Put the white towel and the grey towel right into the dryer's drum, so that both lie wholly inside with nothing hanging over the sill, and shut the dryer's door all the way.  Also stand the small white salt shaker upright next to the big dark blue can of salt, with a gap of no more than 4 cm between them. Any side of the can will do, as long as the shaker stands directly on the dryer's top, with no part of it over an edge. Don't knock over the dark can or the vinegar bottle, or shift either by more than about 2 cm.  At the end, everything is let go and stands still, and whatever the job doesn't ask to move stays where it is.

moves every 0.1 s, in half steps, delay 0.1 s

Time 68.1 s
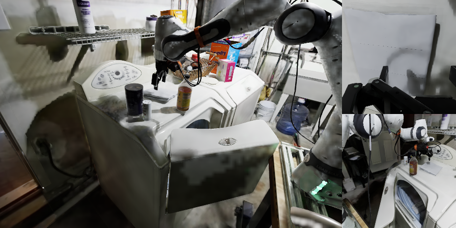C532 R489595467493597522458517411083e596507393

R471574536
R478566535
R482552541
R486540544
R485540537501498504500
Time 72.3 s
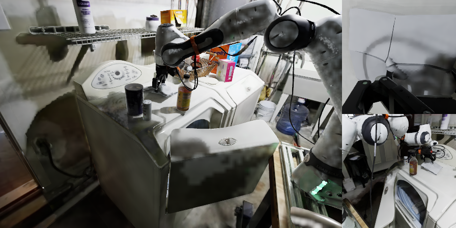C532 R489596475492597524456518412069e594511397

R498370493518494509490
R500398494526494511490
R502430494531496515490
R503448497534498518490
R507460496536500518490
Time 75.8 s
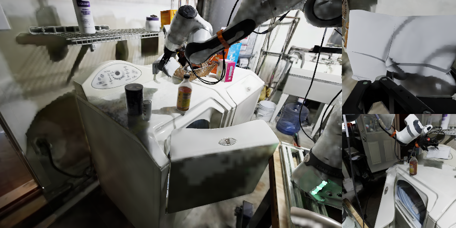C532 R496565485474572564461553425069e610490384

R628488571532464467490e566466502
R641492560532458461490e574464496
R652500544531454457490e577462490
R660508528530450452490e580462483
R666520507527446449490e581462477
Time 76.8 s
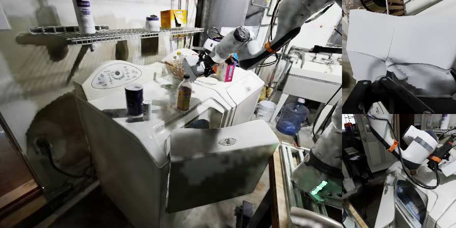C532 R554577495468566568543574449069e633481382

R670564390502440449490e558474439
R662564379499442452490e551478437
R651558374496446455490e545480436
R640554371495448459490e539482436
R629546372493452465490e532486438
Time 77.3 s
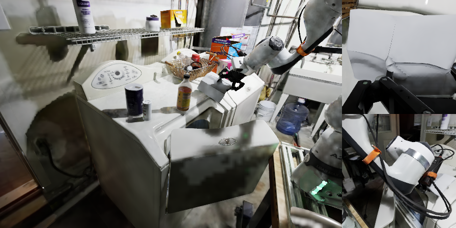C532 R585593472468579552579553469069e642477374

R619538379492456469490e524488442
R602528394492462475490e519490447
R580518412493468479490e513492454
R556508435496476484490e508494463
R534498462501482490490e504496470
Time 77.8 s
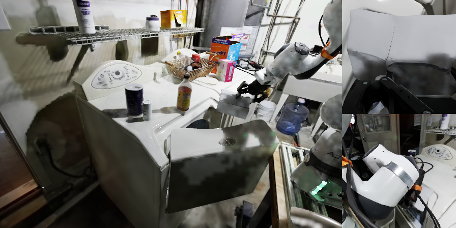C532 R606603450471589536592536486069e646476367

R512490487504490495490e502498478
R502486501504494499490
R500484508504496499490
R497484512
R498484514
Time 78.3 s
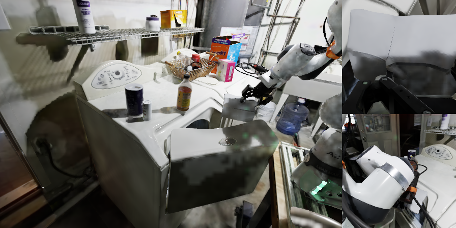C532 R608603447472590534593534489069e647475365

R496484515
R496484513
R496486513
R497492512
R498496508
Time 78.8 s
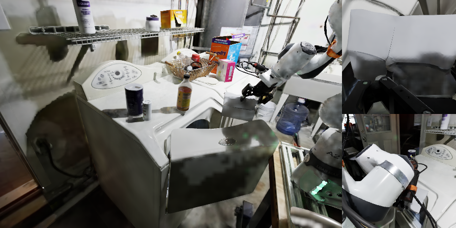C532 R607601448471589536593534490069e647475364

R499500504
hold
R498504499
R498504499
R498504499
R500504500
R500504500
R500504500
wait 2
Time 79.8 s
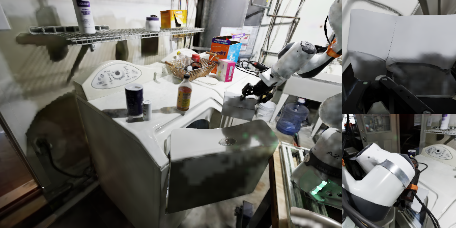C532 R607601448471589536594534490069e647475364

hold
hold
R503524505497494497490
R506550510492488492490
R504578509485480487490
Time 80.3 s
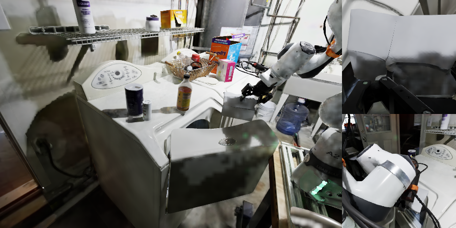C532 R607603448472589535594533493069e646476368

R502600507481476484490
R498592506483478487490
R487594496481478486490
R478594490481476486490
R477578487484480489490
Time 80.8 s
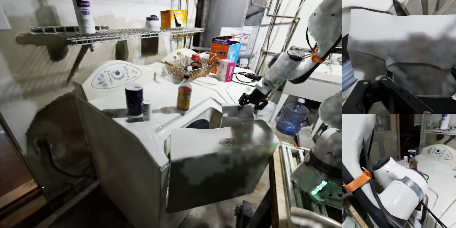C532 R608619448475595521597525502069e643480384

R473580486484484491490
R477586485482486491490
R483574487486490492490
R484582489484494491490
R484588489484498491490
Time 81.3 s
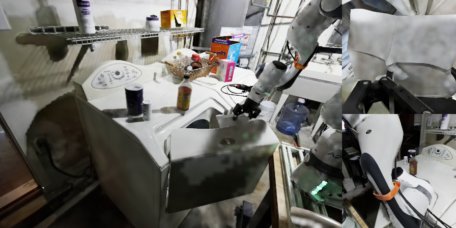C532 R604633445478597510597521508069e638488399

R490578493486500492490
R481580493486502492490
R472582494486506492490e441564556
R474568497488506492490
R455564496488510497490
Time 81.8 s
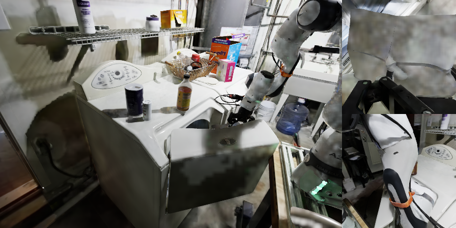C532 R600647443481598501598519506069e631498410

R439560495488514499490
R443548497489516501490
R436546499489522501490
R429546501489530503490
R437538501491528502490
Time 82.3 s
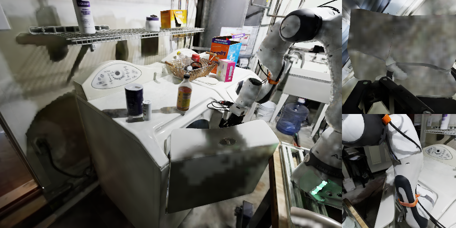C532 R589656442479598497598520495069e624507416

R433544496491534502490
R430548491489540501490
R442542492492536500490
R444552486492538498490
R445560483491542495490
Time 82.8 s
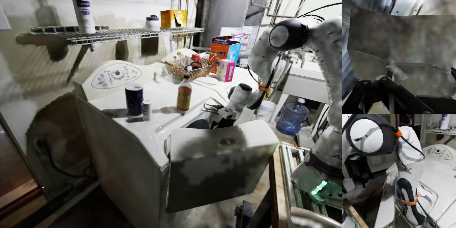C532 R577664441476597494594521473069e617515418

R456554486495536495490
R455562483495536495490
R452568485495538495490
R458560488497532497490
R452564487497528497490
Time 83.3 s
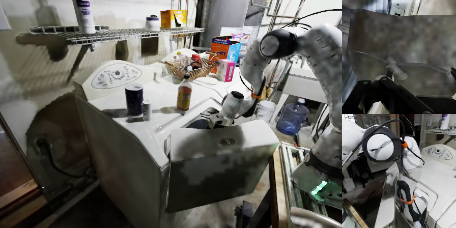C532 R568674436476597493586518452069e612523420

R446568485496526499490
R452558487498522499490
R442560486499516502490
R435562486500512506490
R443552490500510506490
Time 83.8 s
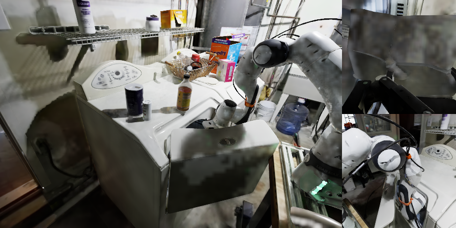C532 R558684433473596493580518442069e610532423

R438552491499506512490
R433552494500500516490
R441546496500498516490
R434542492501492525490
R427538488503486534490
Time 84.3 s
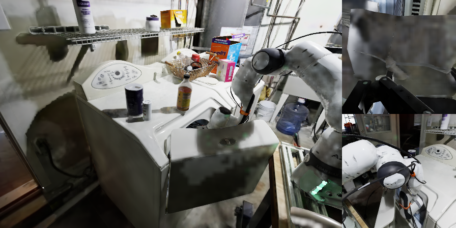C532 R546692430463593491577525441069e617545429

R440528492504488530490
R433526494507490533490
R423526493511488534490
R428520488511490528490e555604505
R418528490513492522490
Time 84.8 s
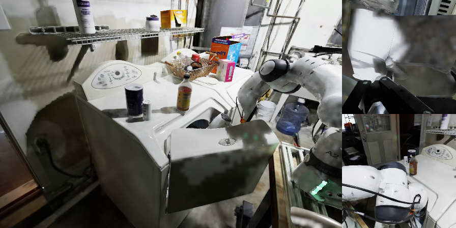C532 R534694429445583490573543447069e631562435

R411536492517494515490
R417534491518494511490
R416542497522496504490
R417552506523496498490
R429548507522496496490
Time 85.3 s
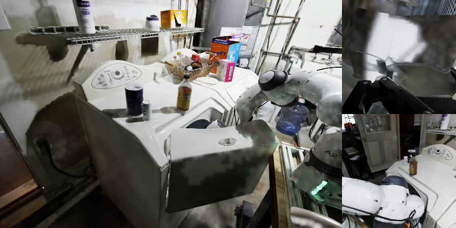C532 R522698430439579496571552451069e633574434

R431554518525496490490
R433558531531496486490
R444552530529496485490
R457554542533494480490e390496457
R470558554534494474490e380490448
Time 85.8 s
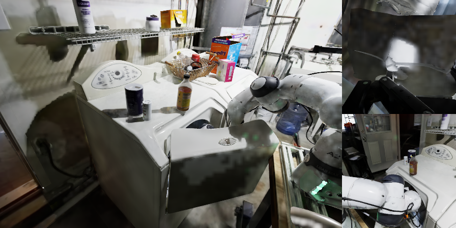C532 R511708436444582508574554460069e620580428

R479548554532494476490
R484538566534494474490
R492532575539492471490
R500526566534494474490
R508524560532494474490e431488456
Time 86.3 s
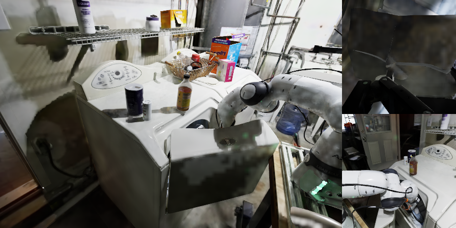C532 R511718447457587522583548471069e606581421

R515522552528494473490e440490461
R515520550528494473490
R509514544525494476490
R504506530519494483490
R506506524516496486490
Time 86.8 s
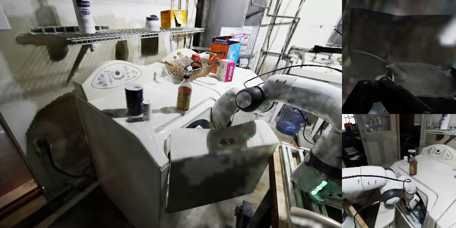C532 R514722455467589532589540478069e600581416

R509508521514496485490
R511510522514498485490
R509510519514498485490
R506512516514498487490
R506512516514498487490e473504476
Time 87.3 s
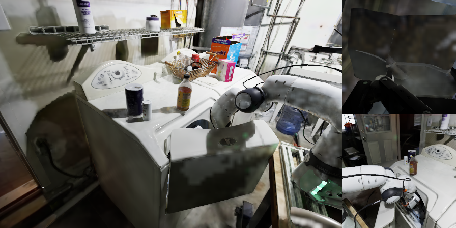C532 R516723459472589536591536481069e599582415

R504512514514498487490e474506474
R501508511511498489490
R495504505508498492490
R495502505508498494490
R499504504508498494490
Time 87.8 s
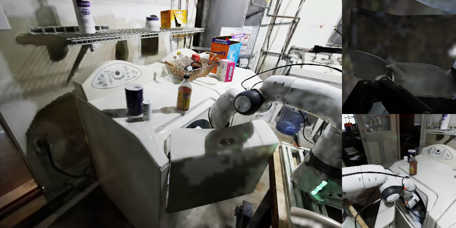C532 R516724460475589538592534482069e597582414

R499504504507498496490
R498504501505500495490
hold
hold
hold
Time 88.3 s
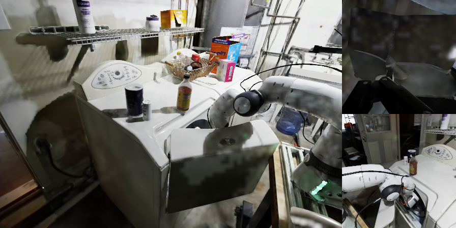C532 R516725461477588541593532483069e596582413

R503500503
R503500503
hold
hold
hold
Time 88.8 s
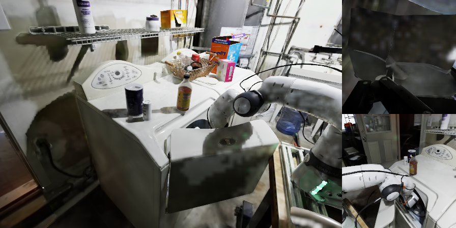C532 R516725461477588541593532483069e596582412

hold
R501500498499500502514
R501500498499500502514
R501500498499498502514
R501500498499498502508
hold
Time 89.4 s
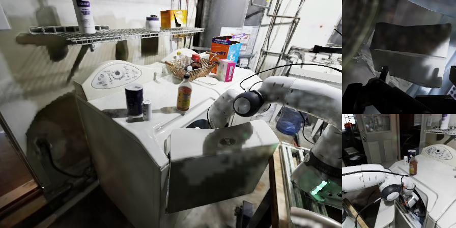C532 R516725461477588541593532483083e596583412

hold
hold
hold
hold
hold
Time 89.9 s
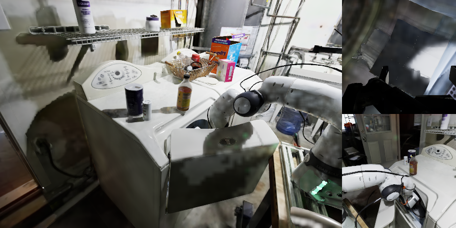C532 R516725461476588541593533484083e596583413

hold
hold
hold
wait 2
R492492483493500504500
R487484465487500509500
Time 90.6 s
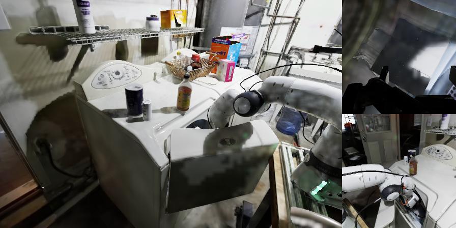C532 R516725460475588540593533484083e596582413

R478472444477498516500
R475462427471498521500
R482462437475498516500
R483456433472498517500
R482452424470498519500
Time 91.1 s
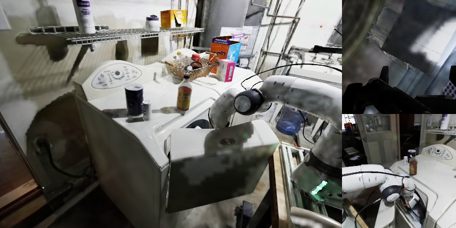C532 R511722450463589526589542480083e598581415

R484456431473498515500
R505456429472498511500
R523454423471500508500
R535452420469500506500
R553452423470502502500
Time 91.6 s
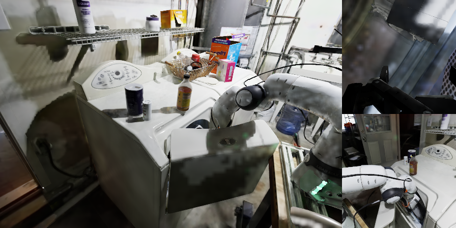C532 R510717438455589511585546474083e601579418

R566452427471502498500
R575452425474502497500
R563456439480500497500
R571456455483500493500e533434532
R581458471486500492500e533432530
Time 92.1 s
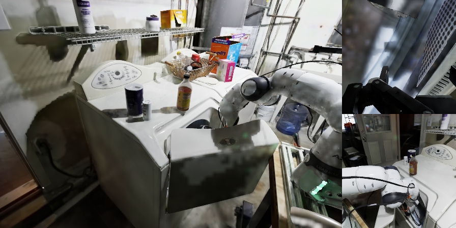C532 R522713426454589496583542464083e610573425

R593458478488500490500
R580464487492500492500
R585464499495500488500
R591466509497502487500
R598464513500500485500
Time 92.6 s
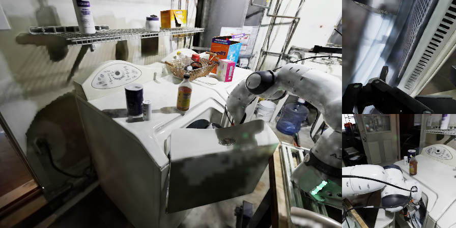C532 R535710425457590490584536460083e616567430

R582464512501500488500
R580448518500508477500
R582434527500518469500e427372465
R582400527499526465500
R571366528502532463500
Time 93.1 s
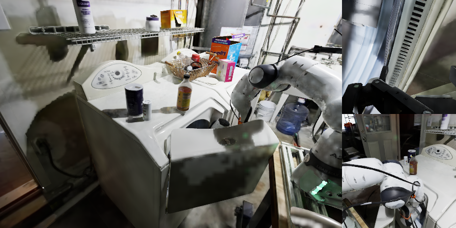C532 R550707429465593489585527455083e616558430

R572344531502530469500
R585336532505528476500
R569376521504522485500
R569376521505516495500
R567372521506510502500
